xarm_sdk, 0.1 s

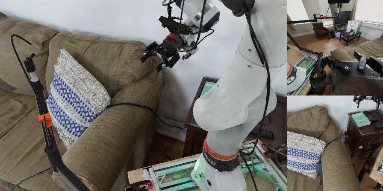R 326 164 398, -39 84 -37, 91 40 -5, 88. Camera -428 389 925, 73 -20 -65, -26 -96 0
arm.set_servo_cartesian([326.0, 164.2, 398.0, -172.1, -67.9, 106.3])
arm.set_gripper_position(850)

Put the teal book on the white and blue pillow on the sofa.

arm.set_servo_cartesian([382.9, 118.5, 362.3, -99.8, -63.4, 21.8])
